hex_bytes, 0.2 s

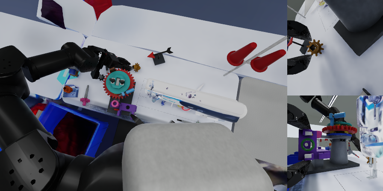R -65 769 50, -74 -1 68, 0 100 2, 77. L -80 804 353, 69 72 9, -47 35 81, 37. Camera 863, 0 98 20, 100 0 0

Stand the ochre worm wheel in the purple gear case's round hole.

8008008008008008005227F67F6882800800800983
